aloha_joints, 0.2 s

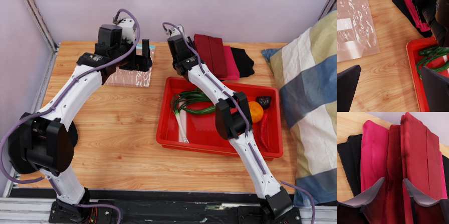R joints 30 158 145 -21 37 -12, 634 -64 82, 88 -18 -44, 7 -87 49, 25. L joints -17 99 89 -25 8 -9, 463 132 233, 74 -37 -56, -31 -93 20, 89. Camera -177 5 963, 51 2 -86, 3 -100 -1
[-0.298, 1.721, 1.556, -0.429, 0.135, -0.149, 1.00, 0.520, 2.754, 2.535, -0.366, 0.640, -0.201, 0.28]

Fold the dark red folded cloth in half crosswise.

[-0.299, 1.699, 1.511, -0.465, 0.103, -0.135, 1.00, 0.511, 2.687, 2.557, -0.454, 0.587, -0.120, 0.58]
